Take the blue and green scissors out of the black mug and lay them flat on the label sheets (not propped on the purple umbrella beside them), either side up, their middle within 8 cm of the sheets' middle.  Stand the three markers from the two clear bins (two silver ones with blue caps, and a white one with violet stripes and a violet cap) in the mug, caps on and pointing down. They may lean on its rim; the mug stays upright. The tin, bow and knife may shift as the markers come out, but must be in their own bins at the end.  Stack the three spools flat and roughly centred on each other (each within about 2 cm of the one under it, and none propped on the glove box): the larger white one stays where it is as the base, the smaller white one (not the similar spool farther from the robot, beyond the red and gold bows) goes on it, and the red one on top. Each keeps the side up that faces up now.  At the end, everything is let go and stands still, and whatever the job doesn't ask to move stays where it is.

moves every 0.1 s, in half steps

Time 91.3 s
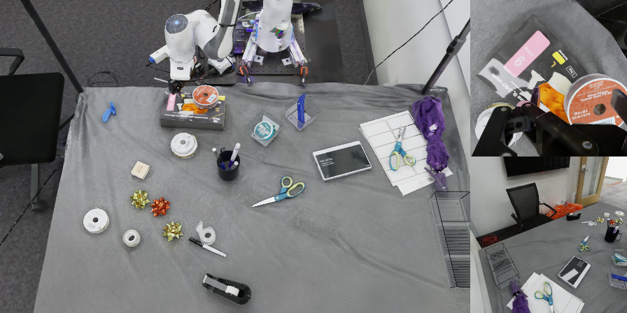C564 R466814479502600501577498564088e528665529

R526482600
R522484578
R517486550
R512488529
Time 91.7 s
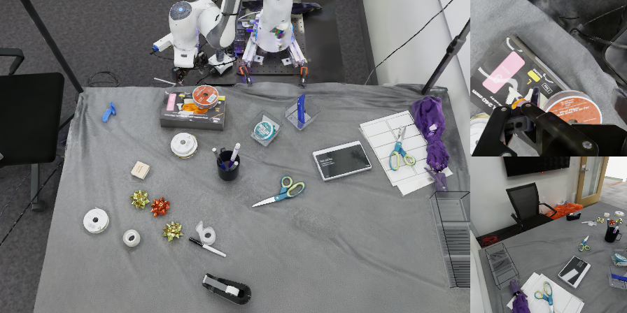C564 R469813490501600500577499564088e531663536

R507490517
R505492512
R503492511
R503494506
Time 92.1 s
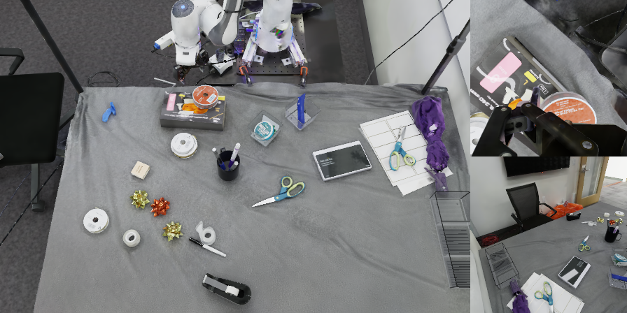C564 R469812491500600500576500565088e532662538

R501496503
hold
hold
hold
